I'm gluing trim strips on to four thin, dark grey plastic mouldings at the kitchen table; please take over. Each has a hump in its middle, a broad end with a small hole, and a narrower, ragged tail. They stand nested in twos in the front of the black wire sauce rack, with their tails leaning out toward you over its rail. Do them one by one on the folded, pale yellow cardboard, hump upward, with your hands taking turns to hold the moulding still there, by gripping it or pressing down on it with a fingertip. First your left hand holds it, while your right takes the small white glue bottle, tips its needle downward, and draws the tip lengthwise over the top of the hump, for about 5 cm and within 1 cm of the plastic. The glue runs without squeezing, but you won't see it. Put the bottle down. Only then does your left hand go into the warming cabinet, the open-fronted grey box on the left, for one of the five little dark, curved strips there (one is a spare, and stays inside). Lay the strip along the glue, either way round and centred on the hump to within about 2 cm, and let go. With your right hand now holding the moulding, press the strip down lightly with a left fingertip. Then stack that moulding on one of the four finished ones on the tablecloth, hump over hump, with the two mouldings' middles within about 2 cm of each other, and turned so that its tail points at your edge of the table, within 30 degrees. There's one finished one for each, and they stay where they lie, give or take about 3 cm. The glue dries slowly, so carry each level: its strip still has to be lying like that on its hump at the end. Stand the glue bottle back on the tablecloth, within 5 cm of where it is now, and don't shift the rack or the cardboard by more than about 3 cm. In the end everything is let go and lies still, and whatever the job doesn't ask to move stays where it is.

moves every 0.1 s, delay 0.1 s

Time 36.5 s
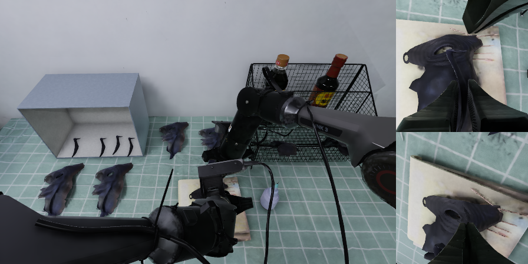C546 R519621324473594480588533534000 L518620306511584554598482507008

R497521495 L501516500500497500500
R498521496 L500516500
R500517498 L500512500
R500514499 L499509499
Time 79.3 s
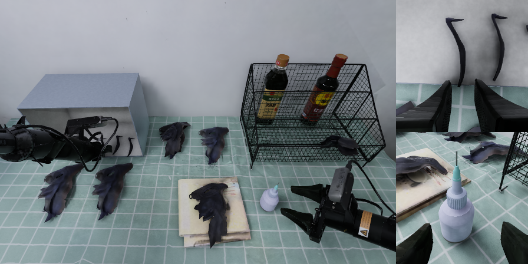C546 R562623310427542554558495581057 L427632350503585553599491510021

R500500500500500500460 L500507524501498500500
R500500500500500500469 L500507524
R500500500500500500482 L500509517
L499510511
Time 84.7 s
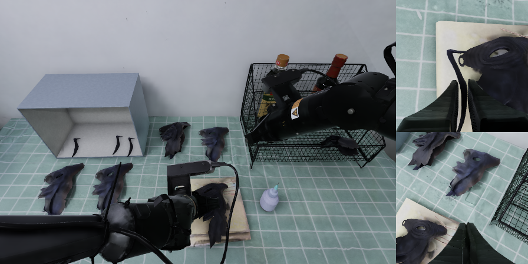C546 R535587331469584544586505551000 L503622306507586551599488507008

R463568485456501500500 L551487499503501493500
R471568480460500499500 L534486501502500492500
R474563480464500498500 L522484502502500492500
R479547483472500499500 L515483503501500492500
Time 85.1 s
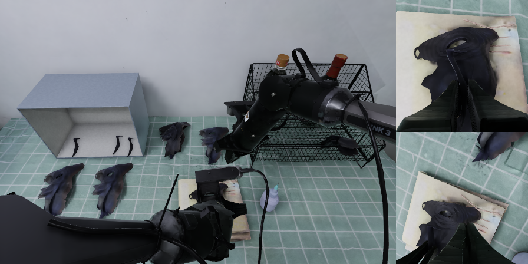C546 R523610327472596501587525541000 L514624304507585552599488507008

R484533487479500499500 L513482503501500492500
R490515491487500500500 L514482504502501493500
R493504494493499501500 L514482504502501493500
R495498495497499501500 L512484503502501493500
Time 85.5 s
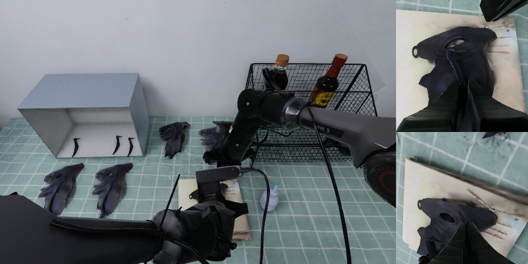C546 R520622324474595482589531534000 L515623305507585552599487508008

R495497496 L508487502501501495500
R496497497 L506492501501501496500
R496497497 L504496501
R497498497
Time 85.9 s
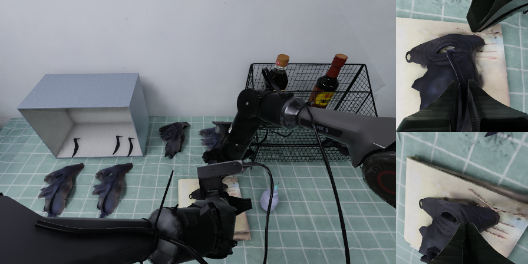C546 R519621324473594481588532534000 L517620305511584554598483507008

R498499498
hold
hold
hold
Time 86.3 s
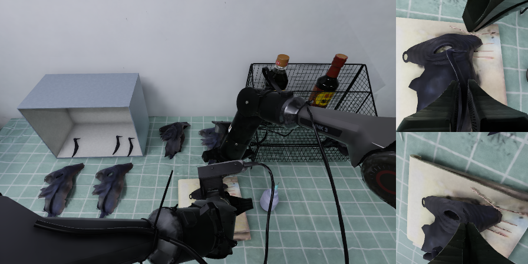C546 R519621324473594480588533534000 L518620305512584554598482507008

hold
hold
R498509498 L499506500499494501500
R496518495 L500512500499489500500
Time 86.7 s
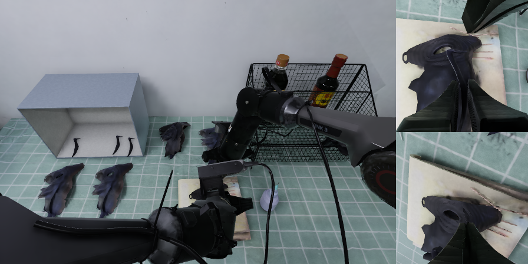C546 R519621324473594480588533534000 L518620305512583554598481507008

R496521495 L501516500499490501500
R498520496 L499517500499493502500
R499517498 L498512500500497502500
R500515500 L498507500
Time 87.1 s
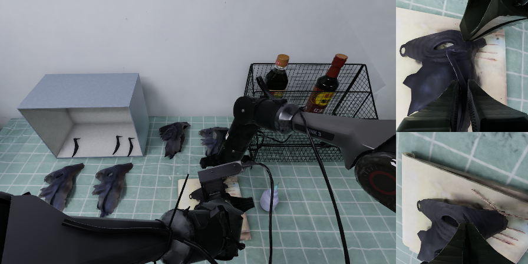C546 R518626322473594479589533533000 L519623306509584554597480516008

R501514500 L498505499
R501513499 L498505498
R501510499 L498506498
R501507499 L498505498
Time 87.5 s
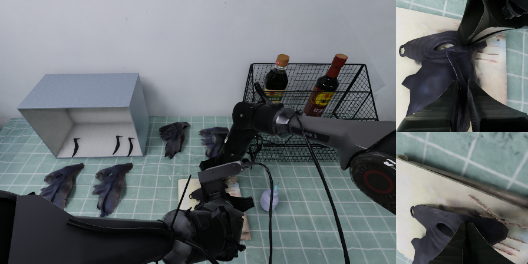C546 R518629322473594479588533533000 L519623306508583554597480516008

R501505499 L498503499
R501505499 L498502500
R502505499
R501505498
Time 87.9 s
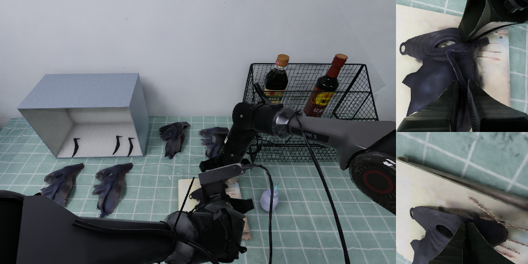C546 R518630323473594480588533533000 L519624306507584554597481516008

R502505498
R501504498
R501504498
R501504498
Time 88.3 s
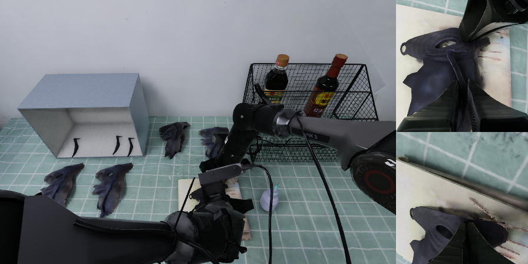C546 R518630323472594480588533534000 L518625306507584554597481516008

R501503498
R501503499
R501503499
R501503498
R501503498
R501503499
R501503499
R501503499
R501503499
R501503499 L500500500500500500515
R501503499 L500500500500500500515
R501503499 L500500500500500500509
R501503499
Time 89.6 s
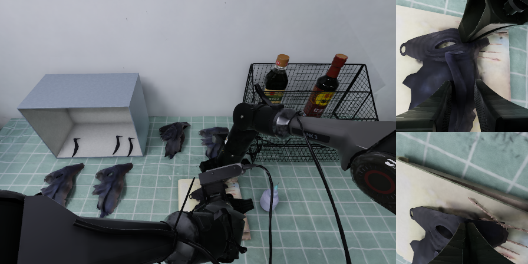C546 R518630323472594481588533534000 L519624306507584554597481516021

R501503499
R501503499
R501503499 L499490497
R501503499 L499480495
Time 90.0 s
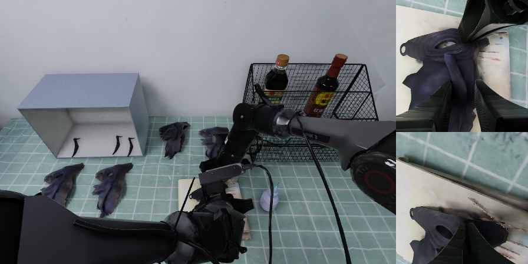C546 R518630323472594481588533534000 L518624306507584554597481516021

R501503499 L500481496
R501503499 L503485497
R501503499 L505490499
R501503499 L505492499
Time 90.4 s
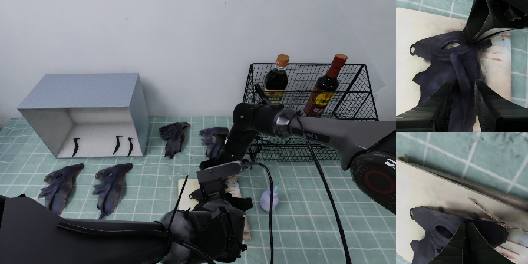C546 R518630323472594481588533534000 L517622305505584554597483518021

R501503499 L505492499
R501503499 L505492499
R501503499 L505493500
R501503499 L503496500
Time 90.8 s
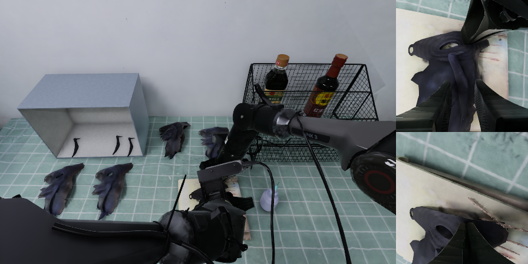C546 R518630323472594481588533534000 L518620305506584554597482517021

R501503499 L501498500
R501503499
R501503499
R501503499
R501503499
R501503499499500499490 L499505503500500501478
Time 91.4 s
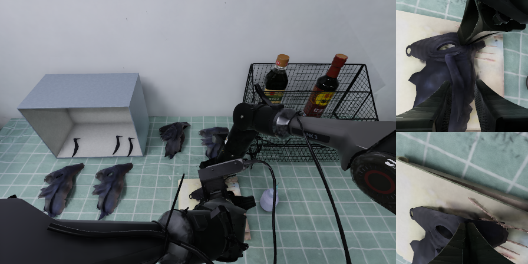C546 R518630323472594481588533534000 L518620305507584554597481517021

R501503499 L499509506500500500478
R501503499 L499513506500500500491
R501503499 L499516505
R501503499 L499518504
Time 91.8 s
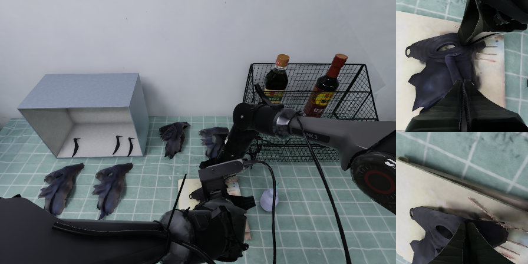C546 R518630323472594481588533534000 L518620305507583555597481516000

R501503499 L497519503
R501503499 L497516502
R501503499 L496512502
R501502499 L496509502
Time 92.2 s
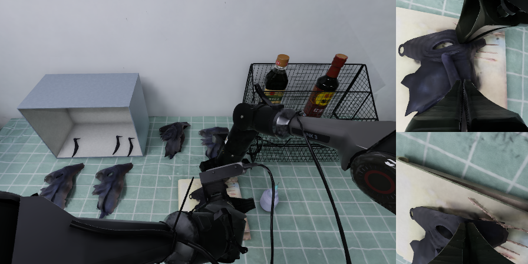C546 R518630323472594481588533534000 L519623306508583555597480516000

R501503499 L496508501
R501503499 L496508501
R501503499 L496508501
R501503499 L496497501
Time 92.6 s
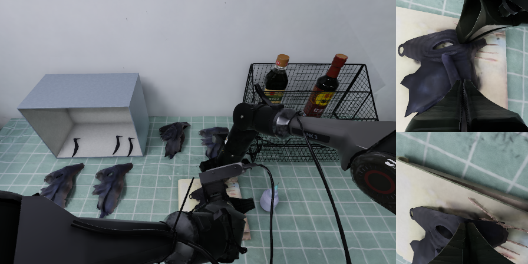C546 R518630323472594481588533534000 L519624306508583555597480516000

R501503499 L496486501
R501491502 L496480500
R502480505 L497474501
R503472507 L500478501
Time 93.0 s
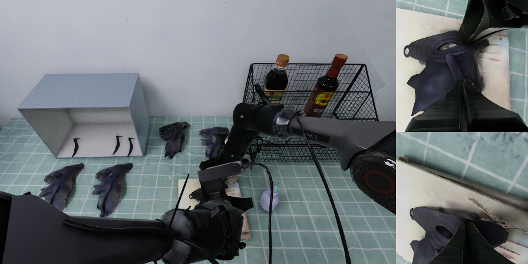C546 R518630323472594480588533534000 L518622306507584554597482516000

R504464508 L502484502
R502467509 L502490501
R501473510503501502500 L502491501
R501477510504501502500 L501492501
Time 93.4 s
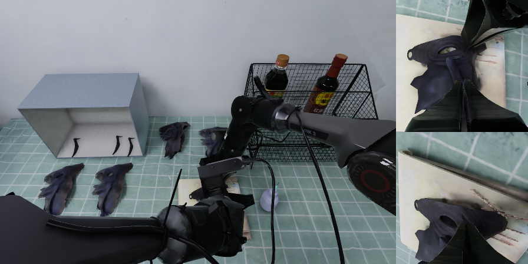C546 R518626322475594476588532534000 L518619306506584554597482516000

R501478510504501502500 L502492501
R500479509505501502500 L502493501
R500479509505501502500 L501495501
R500483508504501502500 L500498500
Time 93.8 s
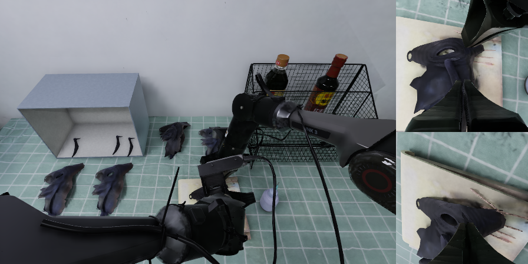C546 R518624323474594477588532534000 L518618306507584554597482516000

R500489505
R500495502
hold
hold
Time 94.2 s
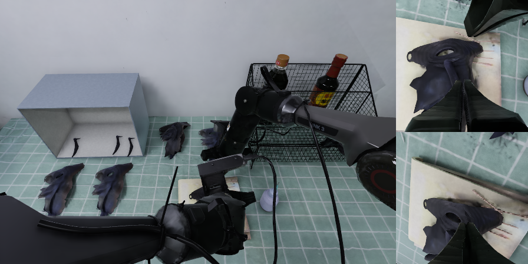C546 R518621325473594479588533534000 L518617306507584554597481516000

hold
R511490499501502501540 L500500500500500500540
R522479497502505501540 L500500500500500500540
R538465501507508500540 L500502488495500504540
R547457506511510499540 L501505477490501508539
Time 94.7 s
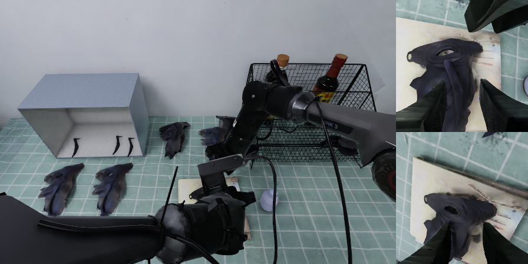C546 R522615325471594483589533532036 L518617306507584554597482516037

R558450514518511497527 L501507466486502512525
R565447521522513495512 L502510459483504514510
R573458518520515492500 L501515458483505515500
R578471514517517490500 L500519460482504515500
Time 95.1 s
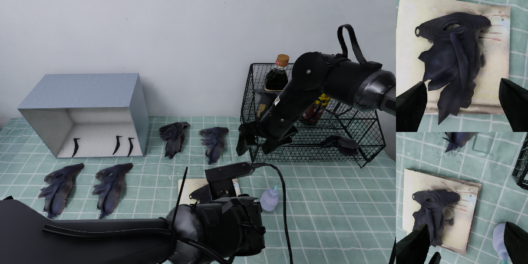C546 R541597330472596505593525526069 L518618297498591541598494517069

R582488506511518489500 L499526478488503511500
R584499502508519488500 L499531495493502507500
R585504499505519488500 L499531506497502503500
R584506499504519487500 L501528510
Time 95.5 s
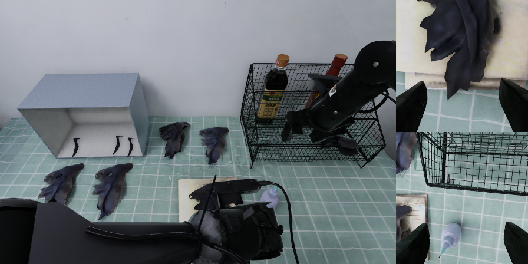C546 R568591332487597523599511509069 L518624290488595530599507515069

R580505499504518488500 L501523510
R576505498504518488500 L499520508
R560504499503514491500 L498515505
R545504499502510493500 L498511503
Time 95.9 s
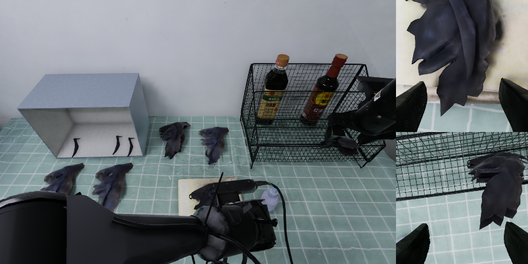C546 R594591332505596527599498488069 L519630293489595529599506515069

R524504500501505496500 L498508501
R511504501 L498507501
R503504501 L498507500
R501505501 L498506500
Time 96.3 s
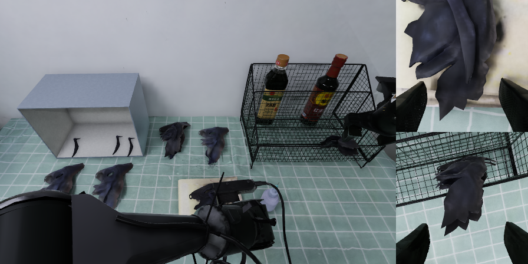C546 R602591332511595528598494481069 L519631293489595529599507515069

R501505502 L498504500
R501505502
R501504501
R501503501
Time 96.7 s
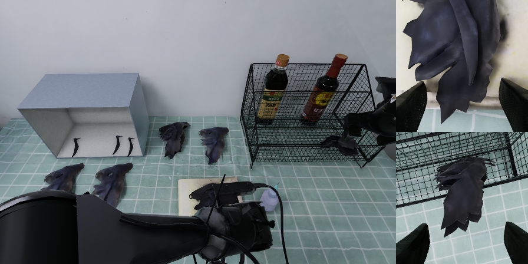C546 R603592332511595529598494481069 L518632293489595529599508514069

R501502500
hold
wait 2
L500500500500500500495
L500500500500500500495
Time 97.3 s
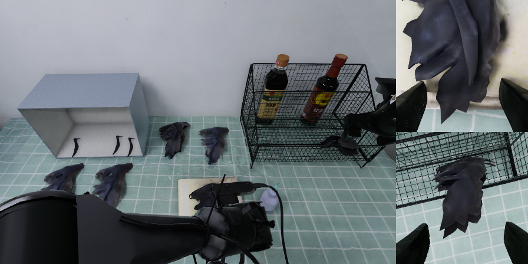C546 R603592332511595528598494481069 L518632293489595529599507514068

L500500500500500500490
L500500500500500500490
L500500500500500500490
L500500500500500500490
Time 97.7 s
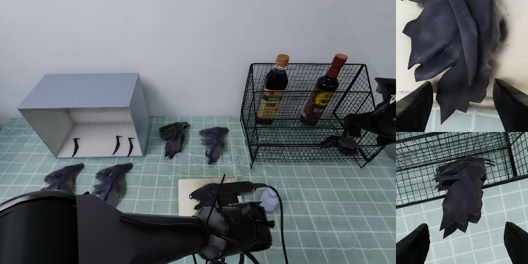C546 R603592332511595528598494481069 L518632293489595529599507513056

L500500500500500500490
L500500500500500500490
L500500500500500500490
L500500500500500500490
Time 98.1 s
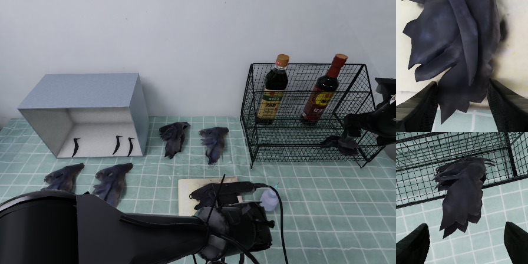C546 R603592332511595528598494481069 L518632293489595529599507513046

L500500500500500500495
L500500500500500500495
L500489501500500500495
L500479501500500500505
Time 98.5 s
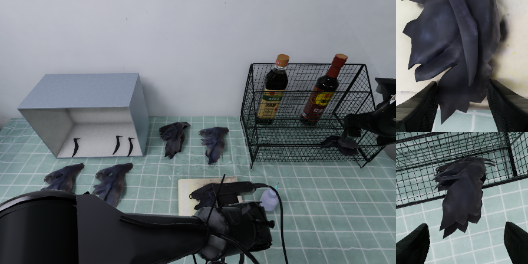C546 R603592332511595528598494481069 L518632293489595529599507513046

L501472513500502500500
L502468524500502499500
L503475541500505498500
L502483553500507498500
